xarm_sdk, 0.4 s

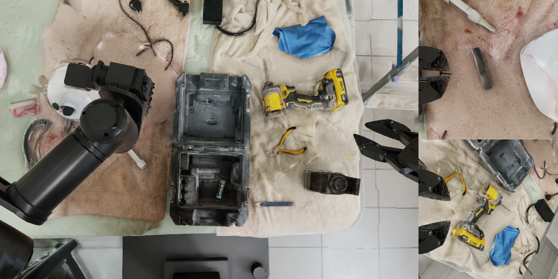R 357 -380 188, 44 36 -82, 64 -77 0, 33. L 445 125 45, 0 -1 -100, 97 -23 1, 5. Camera 292 -6 860, 8 -4 -100, -1 -100 4
right.set_servo_cartesian([357.5, -380.0, 188.5, -179.8, -34.5, 39.5])
right.set_gripper_position(300)
left.set_servo_cartesian([445.1, 124.5, 45.5, 179.7, 0.4, 77.0])
left.set_gripper_position(47)

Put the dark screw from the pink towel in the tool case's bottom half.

right.set_servo_cartesian([357.5, -380.2, 188.4, -179.9, -34.5, 39.5])
right.set_gripper_position(304)
left.set_servo_cartesian([437.1, 117.1, 68.6, 179.6, 0.4, 76.9])
left.set_gripper_position(0)
